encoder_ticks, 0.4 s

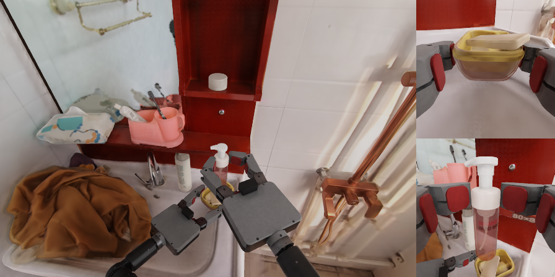R joints -121 107 -152 109 -98 -27 -122, 508 -43 57, 92 39 0, 39 -92 -2, 12. L joints -95 -107 134 -38 -8 -28 16, 566 -32 -241, 72 -67 -17, -69 -72 -4, 106. Torso joints 127. Base. Camera 75 -1 475, 78 -1 -63, -1 -100 0
672,3262,321,3284,934,1738,665,12,972,832,3570,1616,1958,1733,2227,106,127,0,0,2048

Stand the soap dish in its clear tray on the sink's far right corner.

672,3262,321,3284,934,1739,665,1,1025,871,3570,1514,1981,1771,2224,106,127,0,0,2048
